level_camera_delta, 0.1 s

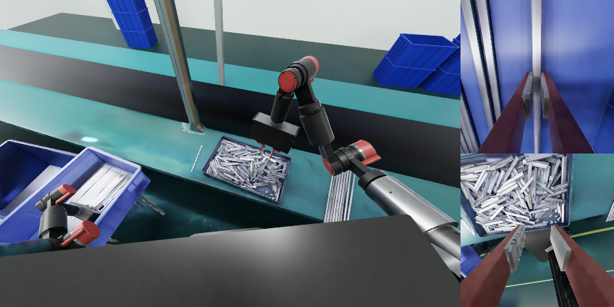R 141 493 351, 1 100 0, 85 -1 -53, 30. L -673 876 211, 5 99 11, 93 0 -36, 8. Base. Head -6 54. Camera 743, 0 81 58, 100 0 0

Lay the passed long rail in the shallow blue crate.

R500500500500500500501 L500500500500500500492 E500499
